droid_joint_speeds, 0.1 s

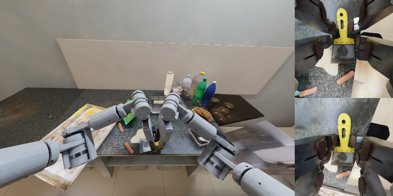R joints 150 -100 35 77 48 -112 -32, 474 -109 14, 1 7 -100, -99 -12 -2, 54. L joints -136 -110 155 -75 -39 96 9, 467 -69 34, 2 -24 -97, -100 -7 0, 102. Torso joints 342. Base. Camera 61 1 760, 80 -2 -60, 0 -100 4

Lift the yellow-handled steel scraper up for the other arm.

[-0.01, 0.00, -0.01, 0.00, -0.01, 0.02, 0.00, 0.47, 0.00, 0.00, 0.00, 0.00, 0.00, 0.00, 0.00, 0.00, 0.000, 0.000, 0.000, 0.00]
